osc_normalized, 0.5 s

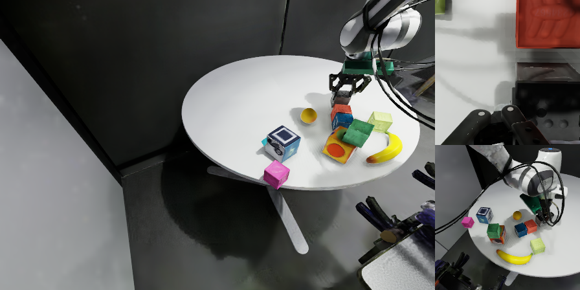R 644 -196 56, 0 1 -100, 66 75 0, 50. Camera 217 516 524, 66 -24 -71, -42 -90 -8

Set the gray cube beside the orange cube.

[-0.002, 0.004, -0.003, 0.000, 0.000, 0.000, 0.78]
